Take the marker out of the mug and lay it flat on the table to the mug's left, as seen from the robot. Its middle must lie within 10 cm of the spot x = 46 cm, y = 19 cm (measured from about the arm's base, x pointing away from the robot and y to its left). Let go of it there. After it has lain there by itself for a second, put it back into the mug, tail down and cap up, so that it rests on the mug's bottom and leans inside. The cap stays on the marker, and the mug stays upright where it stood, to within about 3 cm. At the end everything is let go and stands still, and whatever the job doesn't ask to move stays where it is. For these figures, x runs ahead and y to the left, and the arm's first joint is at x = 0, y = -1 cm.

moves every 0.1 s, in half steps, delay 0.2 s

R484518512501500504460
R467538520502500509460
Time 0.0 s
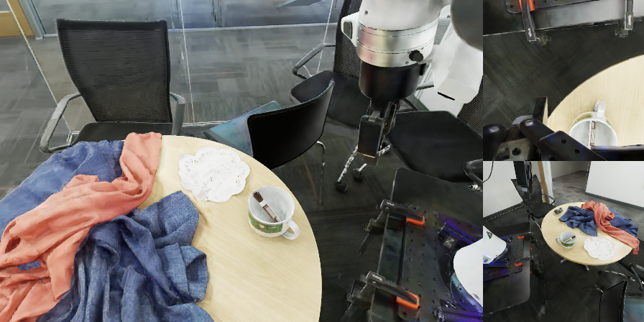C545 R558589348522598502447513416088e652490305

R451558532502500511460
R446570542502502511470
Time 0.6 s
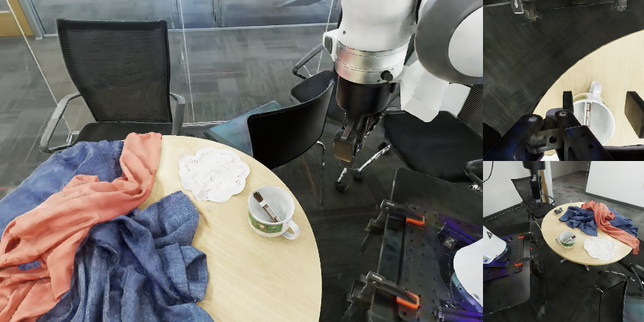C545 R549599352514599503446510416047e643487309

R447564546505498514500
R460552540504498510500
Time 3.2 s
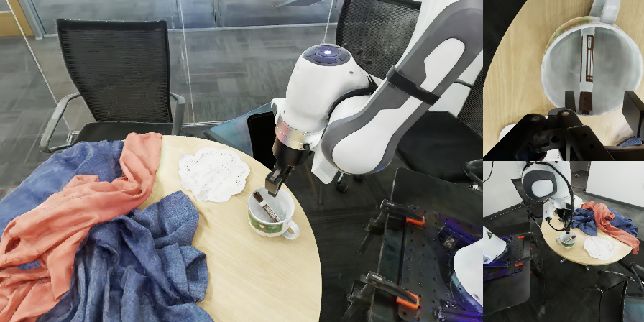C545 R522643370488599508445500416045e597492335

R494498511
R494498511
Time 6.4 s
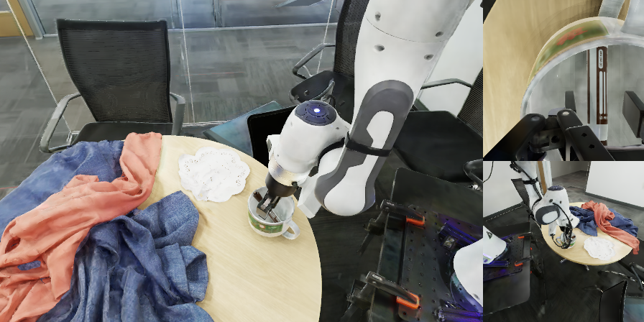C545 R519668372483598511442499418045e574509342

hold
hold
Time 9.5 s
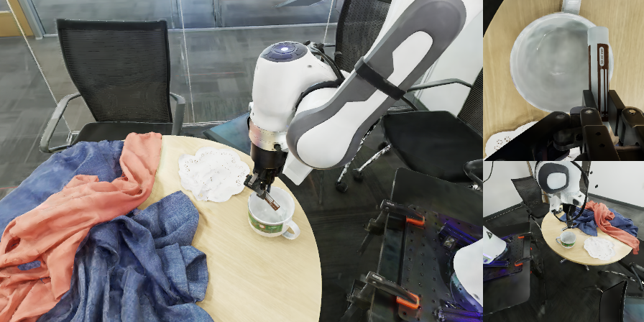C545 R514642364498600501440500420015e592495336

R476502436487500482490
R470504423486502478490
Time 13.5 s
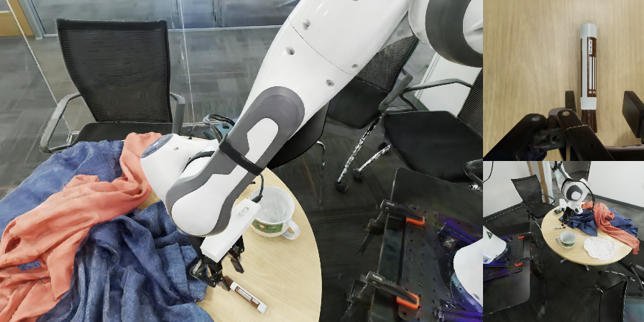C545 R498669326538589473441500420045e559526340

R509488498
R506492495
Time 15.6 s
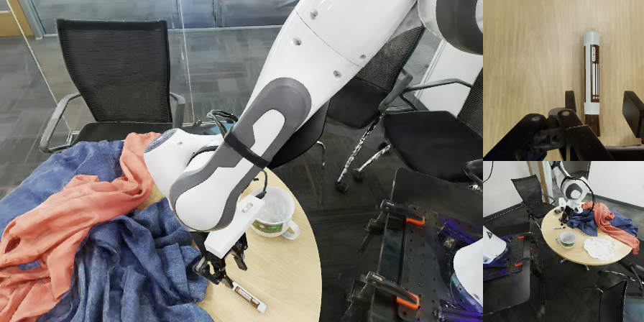C545 R499666326537589472440500420045e560524340

R514550485
R512542489
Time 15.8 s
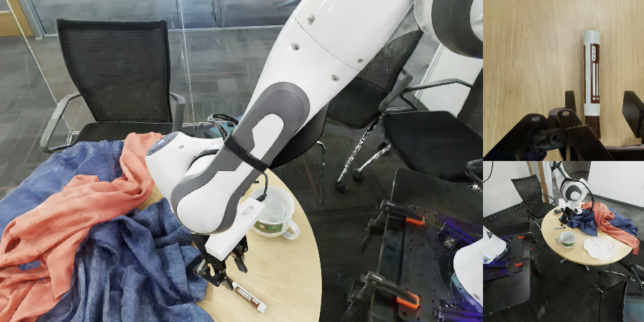C545 R500669325537589472440500420045e560525341

R509534492
R508524493
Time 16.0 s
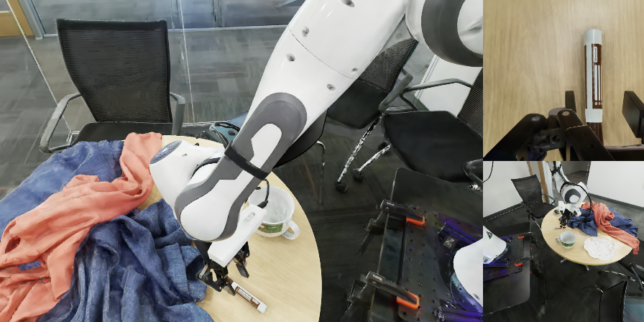C545 R501673324537588471440499420045e559528341

R506520495
R505516496
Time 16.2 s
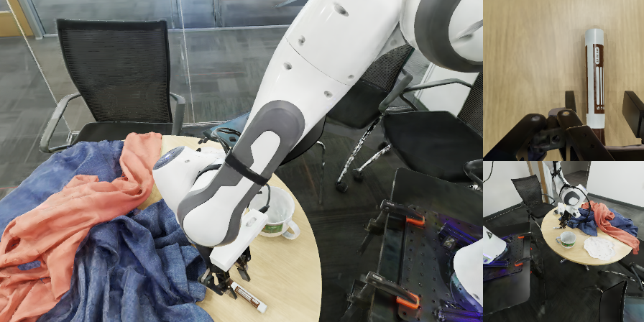C545 R501676324537588471440499420045e558529341

R505516496
R504516499
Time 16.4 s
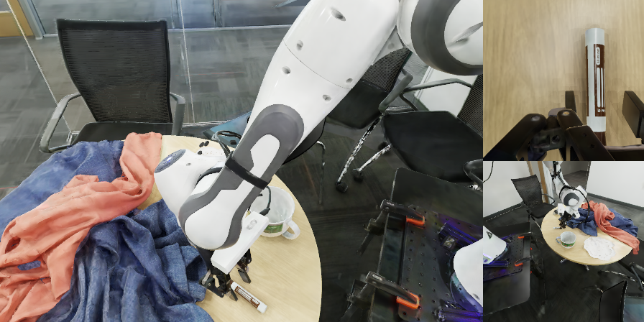C545 R502677323537588471440499420045e557530341

R504514499
R503512500
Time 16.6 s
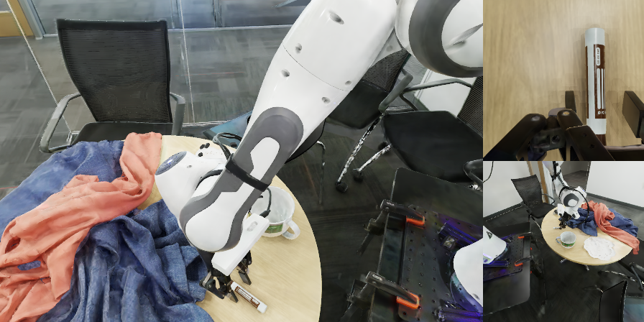C545 R502678323537588471440499420045e557530341

R503508500
R501506502
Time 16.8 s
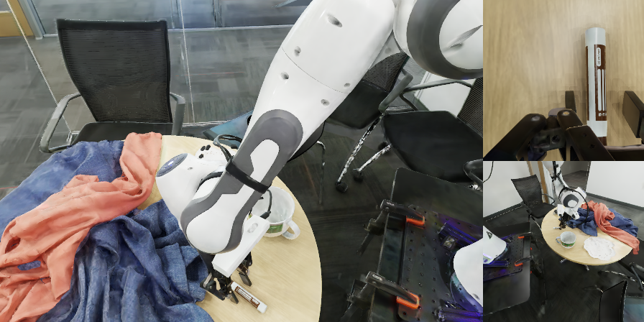C545 R502679323537588471440499420045e557531341

R501504502
hold
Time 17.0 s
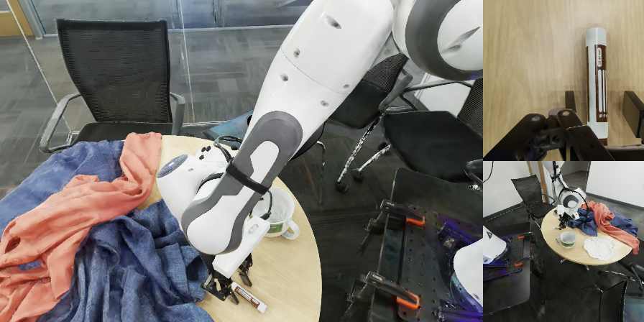C545 R502680323537588471440499420045e557531341

hold
hold
R501502504
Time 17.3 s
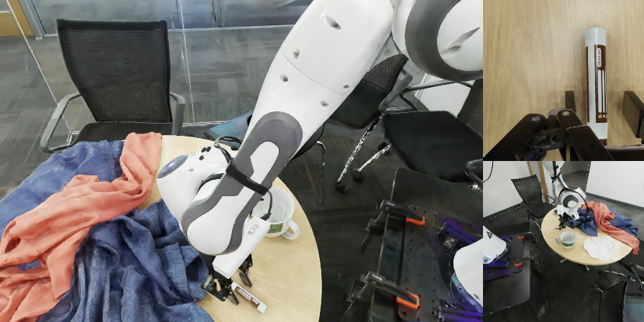C545 R502680322537588471440499420045e557531341

R501502507
R501500507
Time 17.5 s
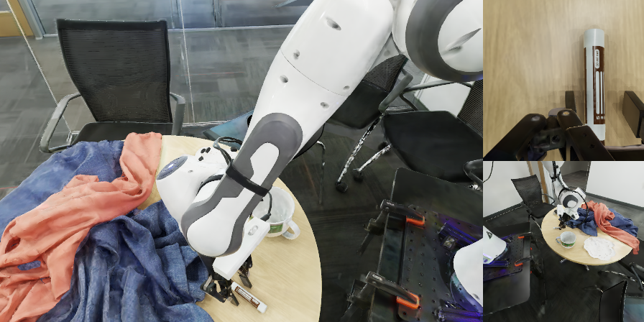C545 R502680322537588471440499420045e556531341

R500500506
hold
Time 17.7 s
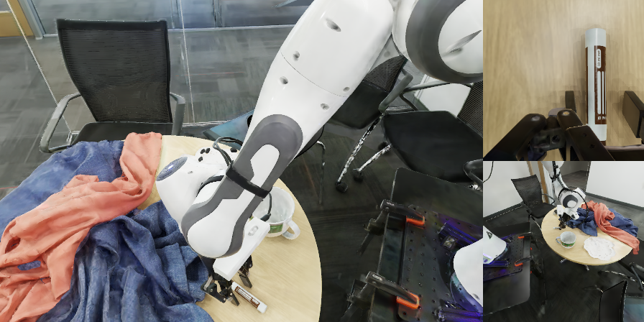C545 R502680322537588472441500420045e556531340

hold
hold
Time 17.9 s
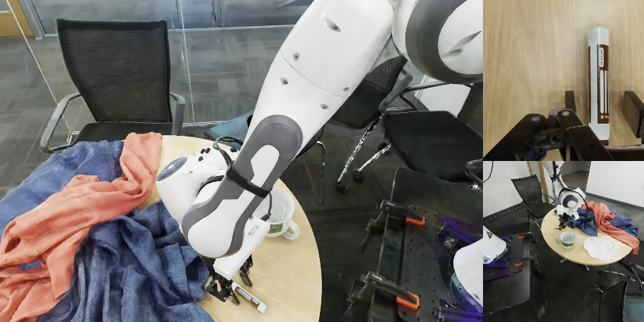C545 R503680323537588472441500420045e556531340

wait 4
R500498500500502500460
R500498500500502500460
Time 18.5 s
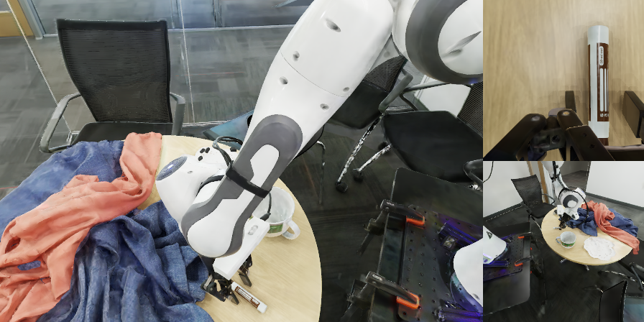C545 R502680323537589472441500420045e556531340

R500498500500502500460
R500498500500502500468
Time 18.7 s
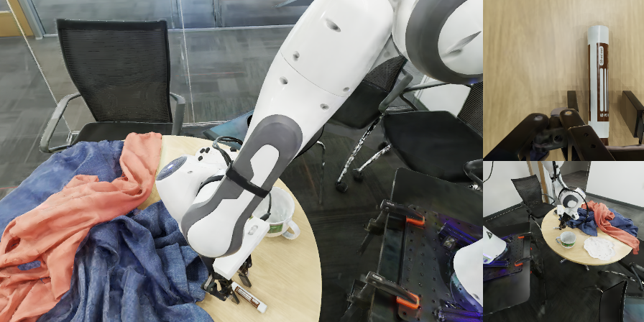C545 R502680323537589472441500420037e556531340

R502500499500502500476
R503500497500500500485
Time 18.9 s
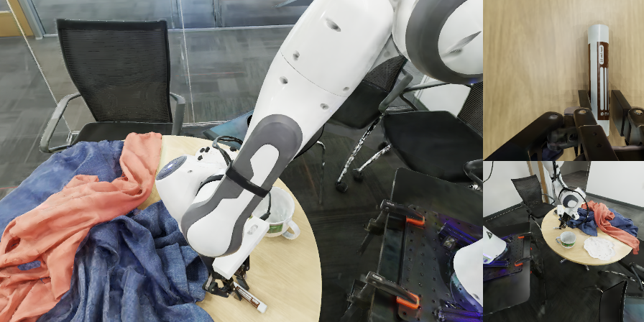C545 R502680323537589472441500420020e556531340

R503500497500500500485
R503500497500500500485
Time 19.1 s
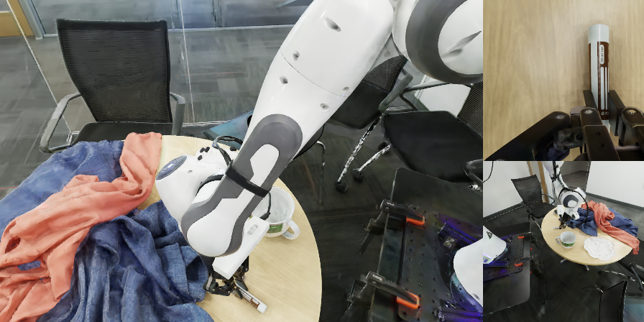C545 R502680323537589472440500420015e556531340

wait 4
R503472500503500503490
R503446503505500506490
R505400506511500512490
R506358510514500517490
R513330518516500521490
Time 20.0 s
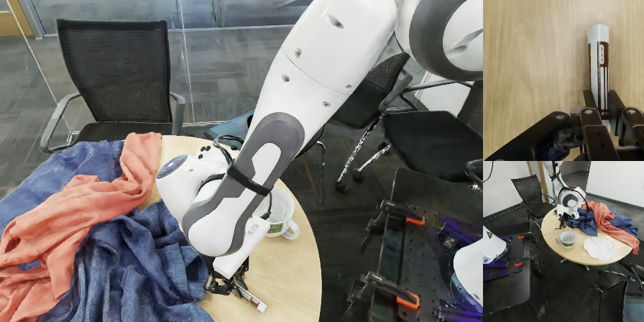C545 R502678323536589473440500420015e557529340

R521318524517500522490
R526364520513500515490
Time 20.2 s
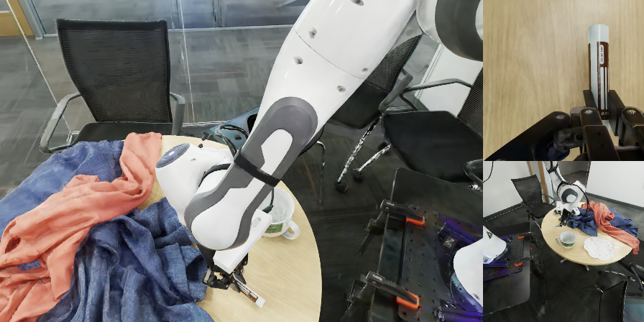C545 R500670324532592476440500420015e561522338

R539390545517500520490
R545412570521500527490
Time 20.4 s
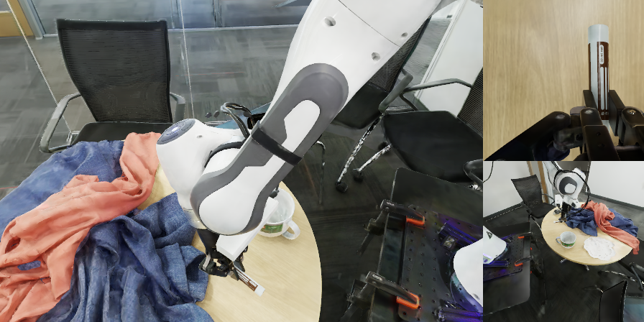C545 R500657326527594480440500420015e568513336

R549440593522500528490
R554458604522500528490
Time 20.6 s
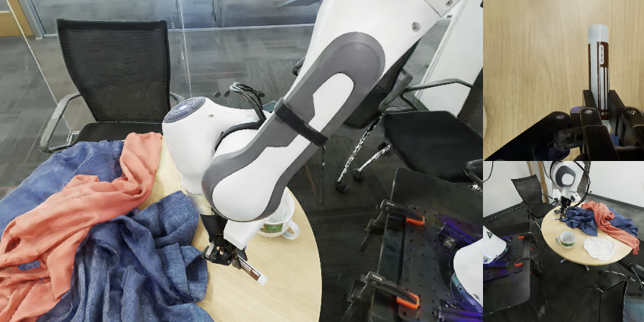C545 R501650328522596484440500420015e574506334

R552470606521498527490
R541480578514496519490
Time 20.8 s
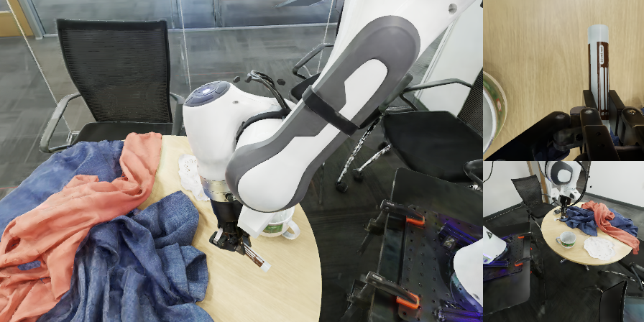C545 R503646335514598489439500420015e580501333

R537484576514494519490
R533486580516494521490
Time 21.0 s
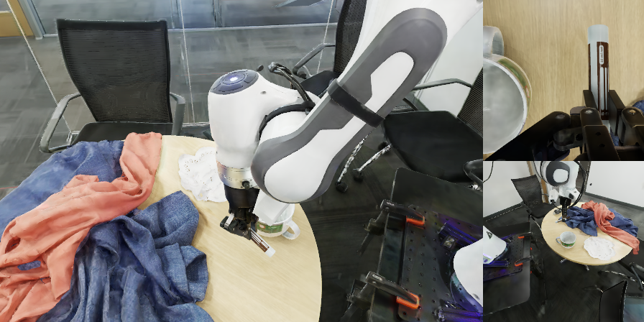C545 R507645342508600494438500421015e584498332

R534488590517494522490
R530488574514494517490
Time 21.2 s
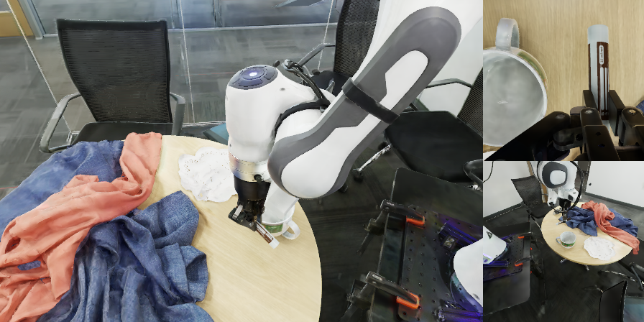C545 R509645347503600497438500421015e587497333

R529488573513494515490
R525486568513494515490
